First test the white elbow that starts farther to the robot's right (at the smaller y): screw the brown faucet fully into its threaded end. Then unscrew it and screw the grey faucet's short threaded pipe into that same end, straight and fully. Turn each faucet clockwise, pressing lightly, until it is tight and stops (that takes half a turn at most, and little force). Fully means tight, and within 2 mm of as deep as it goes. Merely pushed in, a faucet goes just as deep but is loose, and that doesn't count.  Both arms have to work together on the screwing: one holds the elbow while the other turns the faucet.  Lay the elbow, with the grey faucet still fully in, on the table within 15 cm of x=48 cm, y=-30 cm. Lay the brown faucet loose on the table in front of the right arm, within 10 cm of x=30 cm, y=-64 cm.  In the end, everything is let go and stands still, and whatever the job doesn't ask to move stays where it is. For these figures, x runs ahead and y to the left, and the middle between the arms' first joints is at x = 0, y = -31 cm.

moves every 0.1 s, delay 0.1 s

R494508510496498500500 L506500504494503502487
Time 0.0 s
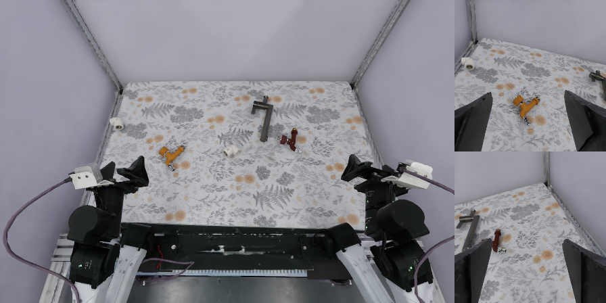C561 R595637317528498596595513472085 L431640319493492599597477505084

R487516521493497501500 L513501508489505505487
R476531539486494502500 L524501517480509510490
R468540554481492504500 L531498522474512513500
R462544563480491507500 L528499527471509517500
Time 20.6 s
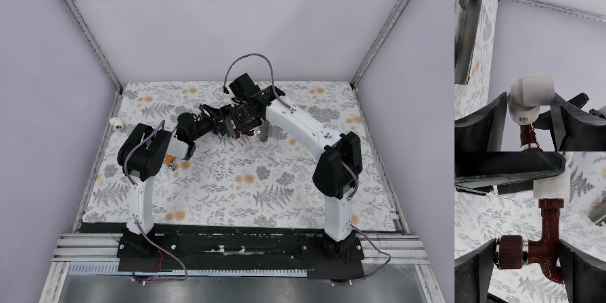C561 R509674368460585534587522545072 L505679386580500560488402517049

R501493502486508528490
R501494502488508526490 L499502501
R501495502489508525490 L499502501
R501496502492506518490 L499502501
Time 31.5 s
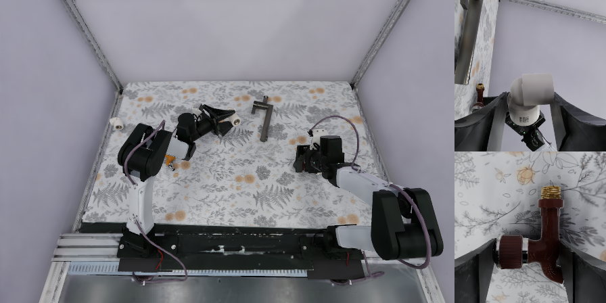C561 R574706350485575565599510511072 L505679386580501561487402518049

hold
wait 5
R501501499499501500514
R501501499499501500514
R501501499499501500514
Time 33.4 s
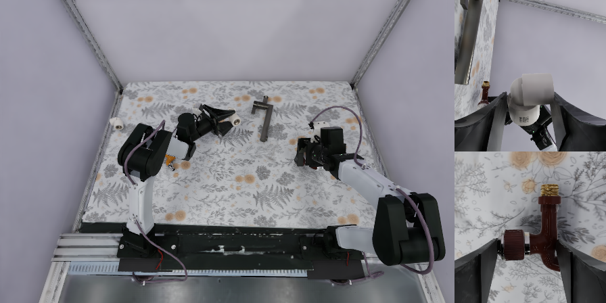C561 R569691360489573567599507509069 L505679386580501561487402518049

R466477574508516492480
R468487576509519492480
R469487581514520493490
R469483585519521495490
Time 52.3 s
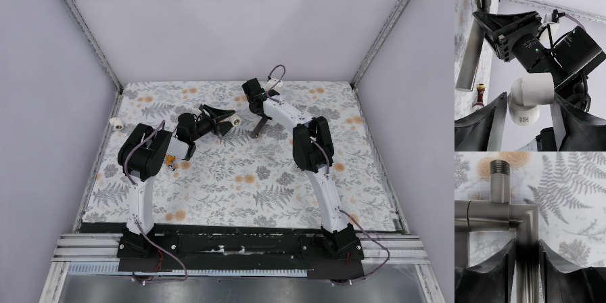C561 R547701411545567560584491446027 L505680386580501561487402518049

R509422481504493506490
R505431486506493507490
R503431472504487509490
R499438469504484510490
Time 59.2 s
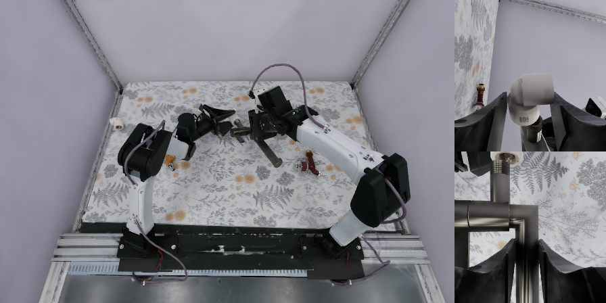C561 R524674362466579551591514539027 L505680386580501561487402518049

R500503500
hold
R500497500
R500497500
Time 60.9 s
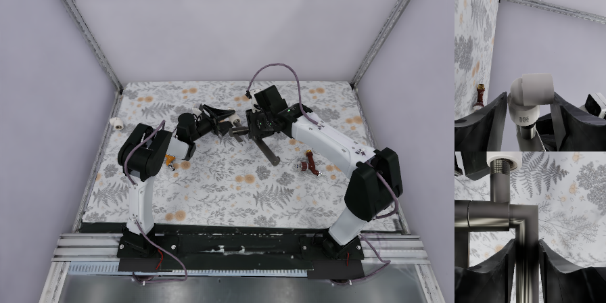C561 R523675364466580550591513540027 L505680387579501561487402518049

R498503511
R498502510
R499502508 L502499497
R499502508 L502500497
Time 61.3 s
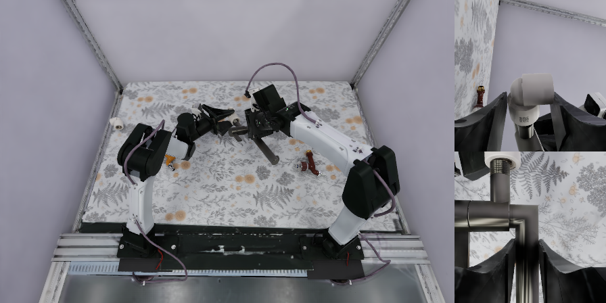C561 R522675365467580550591513540027 L505680387579501562487402518049

R499503507 L502500497
R499502507 L502500497
R499502507 L502500497
R498501506 L502499497
R499500503 L501499499
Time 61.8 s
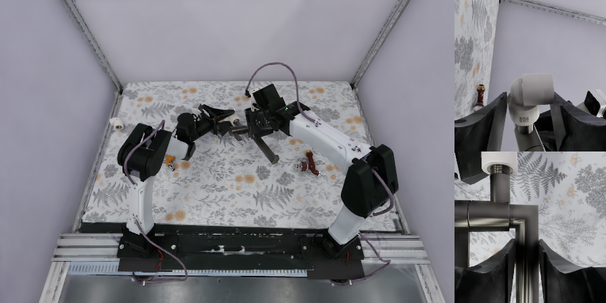C561 R522676366467580551591512539027 L505680386580501561488402518049

hold
hold
hold
hold
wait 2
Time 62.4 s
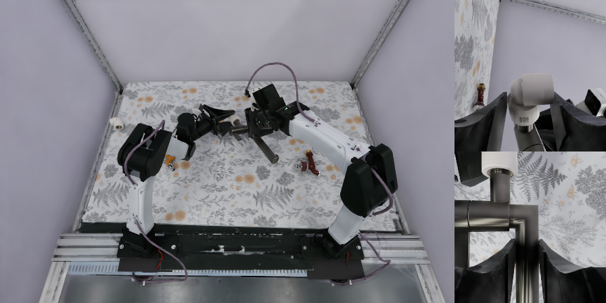C561 R522676366467580551591512540027 L505680386580501561488402518049

R499501500498501506490
R499502500495502512490
R498503499494503515490
R497505498493504516490
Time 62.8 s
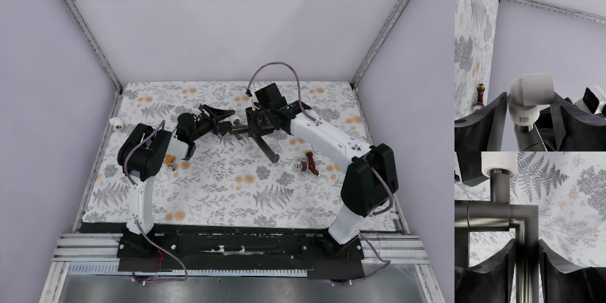C561 R523676367462579548590519540027 L505680387579501561487402518049

R497504497493505516490
R497504495493506516490 L501500497
R497503495493506516490 L502499497
R497502494493506516490 L502499496
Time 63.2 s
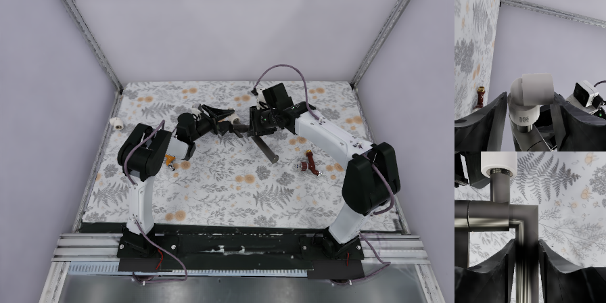C561 R522678367453576545587534535027 L504680387578502563488403519049

R498501494493506515490 L502497496501503500490
R498501494493506516490 L503497496501503500490
R497501494492506516490 L503497496501503500490
R497500494492506516490 L502497496
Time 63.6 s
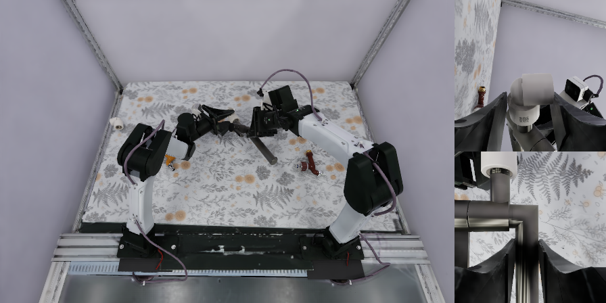C561 R522679367444572542583547530027 L504680387578502562488403519049

R497500494492506515490 L502497497
R497500494493506515490 L502497497
R497500494493506516490 L502497497
R497499495492506516490 L503497497
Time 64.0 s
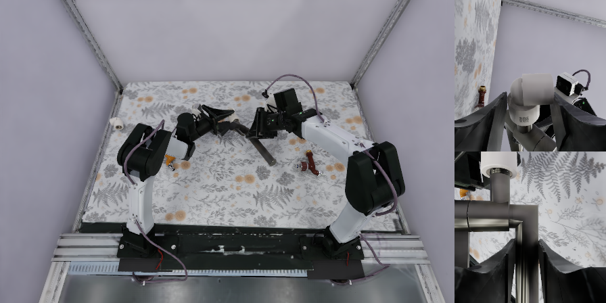C561 R521680366437567539577559524027 L504680387579502562488403519049

R497499495492506516490 L502497498
R497499496492506515490 L502497498
R496499496493506516490 L502497499
R496499497493506516490 L502497499
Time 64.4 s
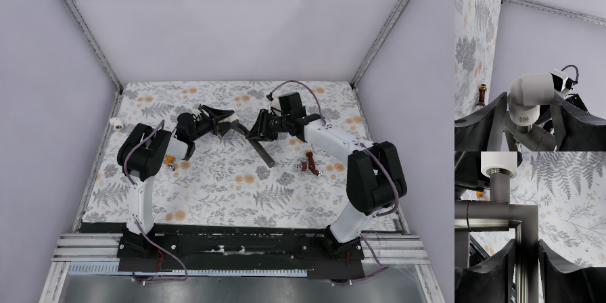C561 R520681365430560537569570517027 L504680387579502561488403519049

R496499497492506516490 L502497499
R496498497492506516490 L501497500
R496498498492506516490 L501497500
R496498498492506516490 L501497500
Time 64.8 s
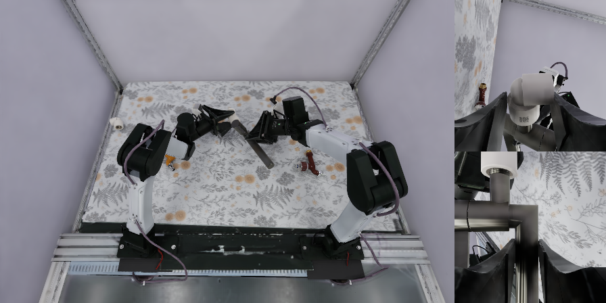C561 R520682364424553537560580509027 L505680386580502560488403519049

R496498499492506516490 L501497501
R495498500492506516490 L501497501
R495499500492506516490 L500498502
R495500500492506516490 L500499502
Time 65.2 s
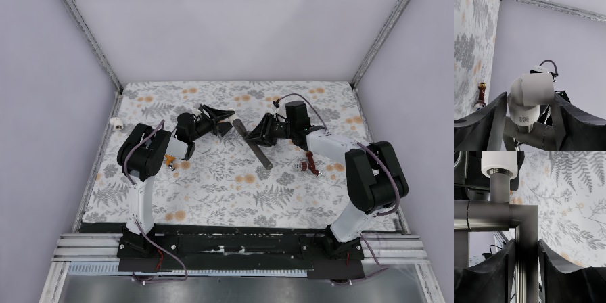C561 R519681363419545537549587502027 L505680386580502560488402519049

R495500501493506516490 L500499502
R495499501492505516490 L500499502
R495499501492505516490 L500499502
R495499501492505516490
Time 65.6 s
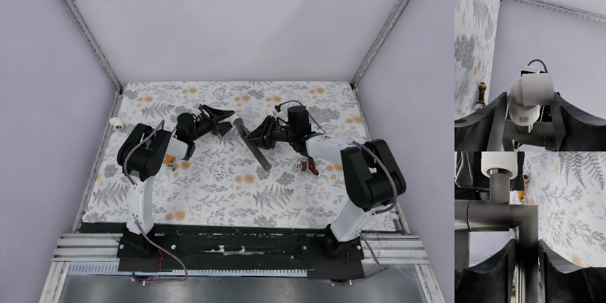C561 R518682363414536537537593495027 L505680386580502560488402518049

R495499500492506516490
R495498500492506516490
R495498500491506518490
R494498500489507520490
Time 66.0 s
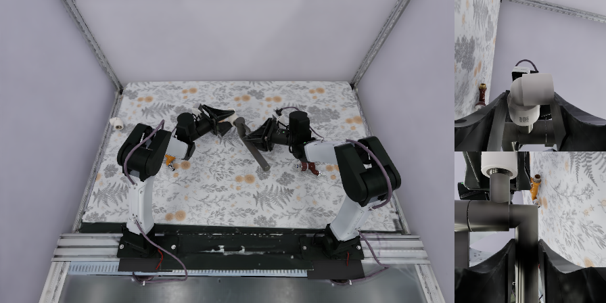C561 R517682363411525538522597488027 L505680386580502560489402518049

R495498500491506516490
R497496501492505512490
R498494501494504507490 L500497500
R498494501495504505490 L500497500
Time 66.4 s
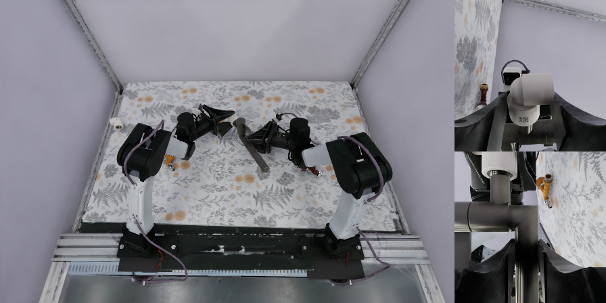C561 R517682363410518539513598484026 L505680387580502560489402517049

R498496501495504504490
R498498501495504503490
R498498501495503503490
R498499500495503503490 L500502500
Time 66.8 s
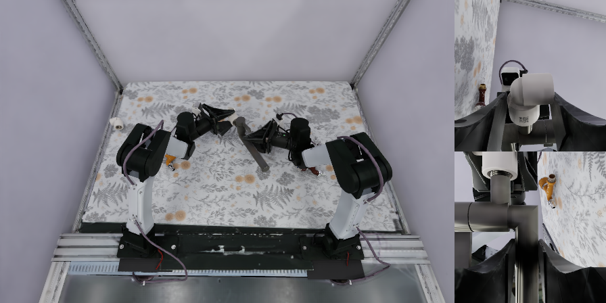C561 R517682363410517540511598484026 L505679387580502561489402518049

R498499500496502502490 L500502500
R498500500497502501490 L500502500
L500502500
R498501501 L500503500
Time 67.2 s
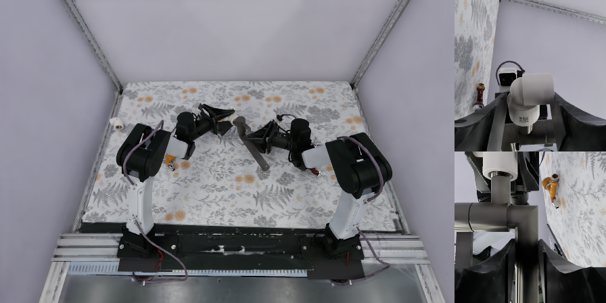C561 R517681363410516541509598481026 L505679387580502561488403519049

R498501500 L500503500
R499501501 L500503500
R499501501 L500503500
R499501501 L500503500501500500537
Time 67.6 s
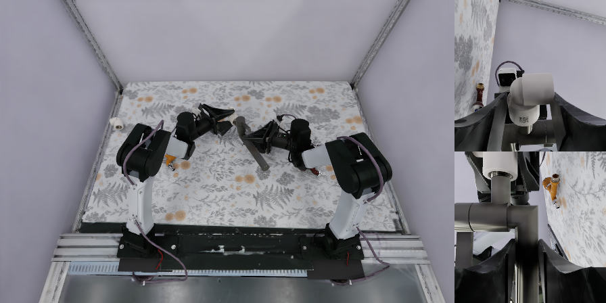C561 R517681363410516541509598480026 L505679387580502561488403519049

R498502500 L500503500501500500537
R499502501 L500503500501500500535
R500502498 L492507508500495502500
R501502497502497498490 L484510515499492503500
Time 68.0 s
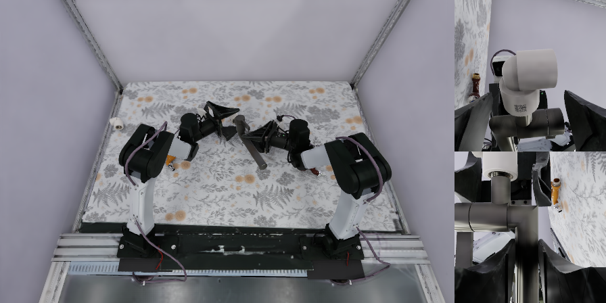C561 R516681364412517544507597478026 L510677382584498554487402518085

R501502496502497498490 L483511517499491503500
R501502496502497498490 L487511513498493503500
R501502497502497499490 L487510504499495503500
R501501497 L487510495499498503500
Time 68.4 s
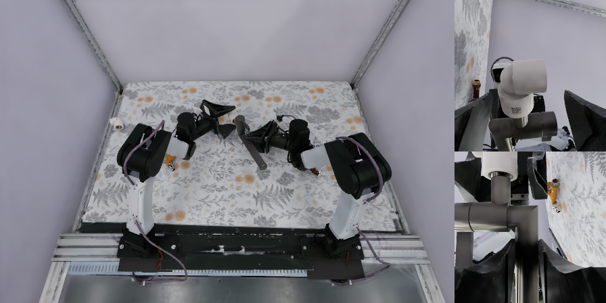C561 R516682364412517544509597479026 L506677386581498559486402516085

R500500497 L480509485500499504500
R500499498 L472505478501500505500
L466494473507501508500
L464481470514503510500
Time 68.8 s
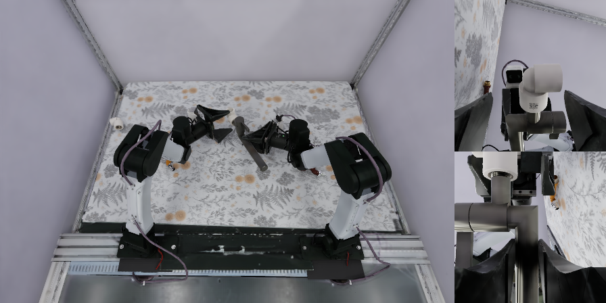C561 R516682363410517541509598480026 L497683383578505562491402520085

L474480474514504509500
R500501502502502497490 L475485474515505513500
R500502504505503494490 L475492473515506516500
R500504506509504488490 L473496472515506519500
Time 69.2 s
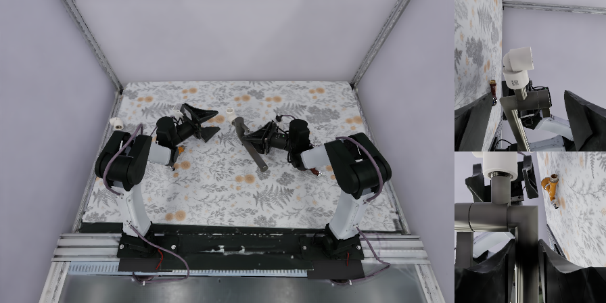C561 R516683362411519541512597481026 L486674377577503563503400501085

R501503509514506484490 L473495474515505519500
R500499511517507481490 L480497478514506518500
R498495512521507479490 L487503479510506516500
R497494512522505477490 L492508481506506513500
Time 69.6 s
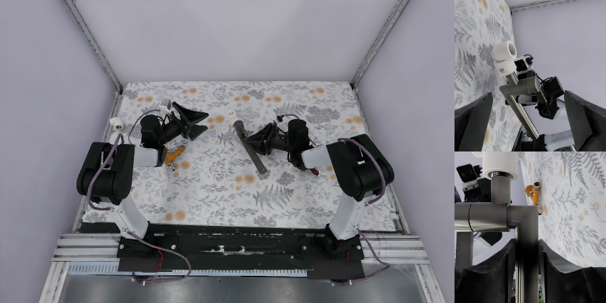C561 R516686364416528547528596492026 L478669374577504564518403484085

R498496513521505476490 L494510483503506511500
R500499513520504475490 L498510485500505507500
R501499513519504474490 L500510486499505504500
R501499512519503474490 L502509488498504502500
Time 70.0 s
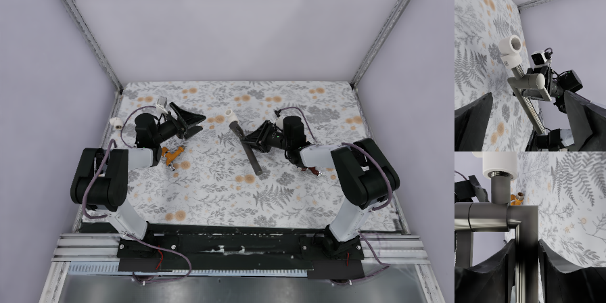C561 R516688366423537552546589504026 L476670373578507563524405480085

R501497512519502474490 L503508488497504501500
R502496512519501474490 L503507489497504501500
R502495512518501474490 L503507489497503501500
R503494512518500473490 L502506490497503501500
